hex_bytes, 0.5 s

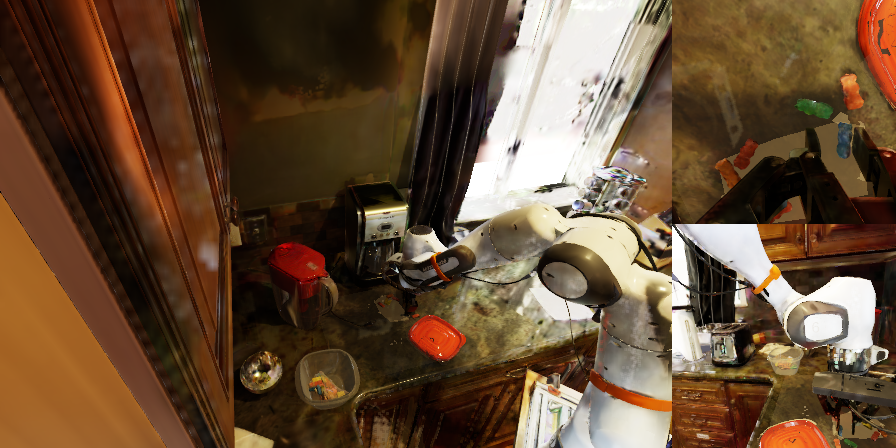R 252 889 792, 0 100 0, 5 0 -100, 28. Camera 922, 0 56 83, 100 0 0

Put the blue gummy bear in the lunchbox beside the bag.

7FD80589E7F67FD7EEA79
